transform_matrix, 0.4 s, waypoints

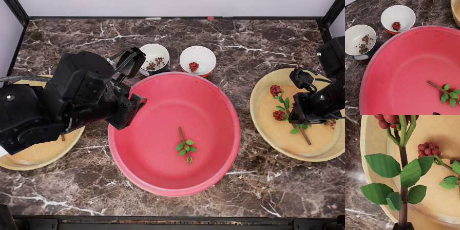R 273 -304 120, 7 22 -97, 14 -97 -21, 6. L 274 93 230, 57 -45 -68, -62 -79 0, 46. Camera -2 2 706, 44 1 -90, 1 -100 -1
right matrix: 0.988 0.138 0.071 0.273 0.119 -0.968 0.219 -0.304 0.099 -0.208 -0.973 0.120; gripper: 0.006
left matrix: 0.539 -0.618 0.573 0.274 -0.422 -0.786 -0.451 0.093 0.729 0.002 -0.684 0.230; gripper: 0.046

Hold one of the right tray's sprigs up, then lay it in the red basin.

right matrix: 0.726 0.670 0.154 0.280 0.519 -0.681 0.517 -0.248 0.451 -0.296 -0.842 0.120; gripper: 0.000
left matrix: 0.497 -0.688 0.529 0.273 -0.467 -0.726 -0.504 0.075 0.731 0.003 -0.682 0.229; gripper: 0.047
